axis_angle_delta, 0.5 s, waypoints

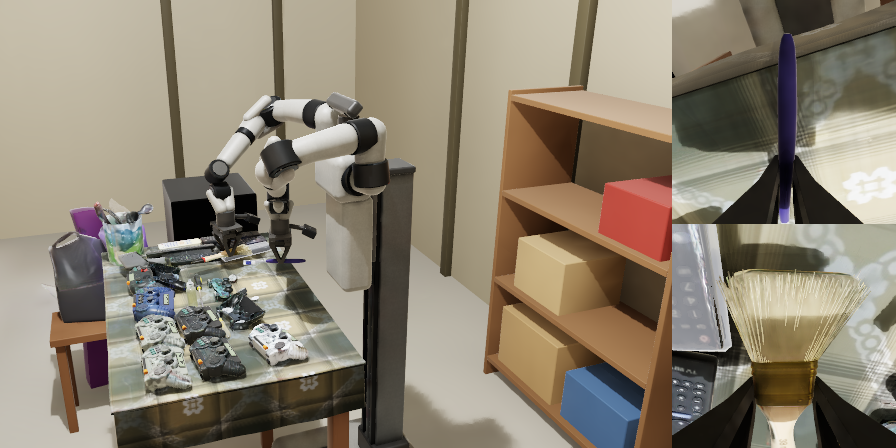R 347 -214 54, -1 1 -100, -23 97 1, 35. L 206 -110 47, 0 0 -100, 30 95 0, 8. Base. Camera 687 1665 830, -33 -88 -34, -94 35 0

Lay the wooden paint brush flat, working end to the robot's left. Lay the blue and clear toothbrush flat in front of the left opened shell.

right position: -4.4 4.1 0.6; rotation: -0.01 -0.03 -1.00 28.9; gripper: 2.0
left position: 0.0 7.7 0.4; rotation: 0.01 0.01 1.00 29.0; gripper: 0.0
base: 0.0 0.0 0.0
